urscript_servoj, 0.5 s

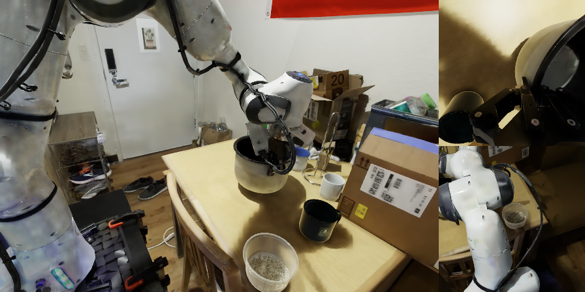R joints -4 24 -6 -112 20 138 3, 631 -76 150, 9 18 -98, 47 86 20, 13. Camera 123 -473 573, 51 72 -47, 82 -57 3
servoj([-0.0676, 0.4274, -0.1100, -1.9464, 0.3565, 2.4086, 0.0549])
rq_move(218)

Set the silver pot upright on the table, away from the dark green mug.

servoj([0.0157, 0.3634, -0.0957, -2.0515, 0.3546, 2.4715, 0.1381])
rq_move(255)
